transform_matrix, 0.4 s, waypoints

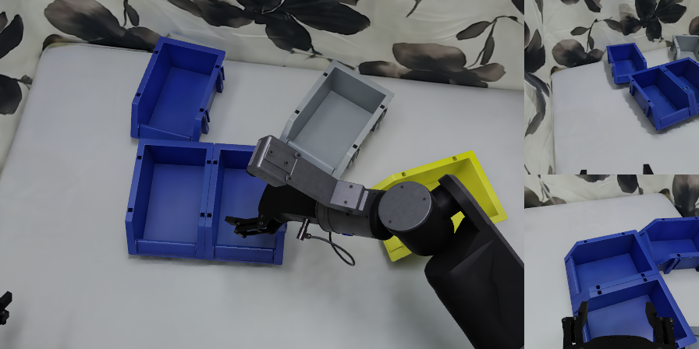R 400 88 149, 30 74 -60, 93 -37 1, 70. L 262 431 166, 76 -30 -58, -38 -92 -3, 70. Camera 147 63 850, 38 0 -93, 1 -100 0
right matrix: 0.215 0.929 0.303 0.400 0.558 -0.371 0.742 0.088 0.802 0.010 -0.598 0.149; gripper: 0.070
left matrix: 0.524 -0.385 0.760 0.262 -0.246 -0.923 -0.298 0.431 0.815 -0.031 -0.578 0.166; gripper: 0.070

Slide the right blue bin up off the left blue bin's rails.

right matrix: 0.045 0.998 0.048 0.345 0.729 -0.066 0.681 0.108 0.683 0.004 -0.730 0.103
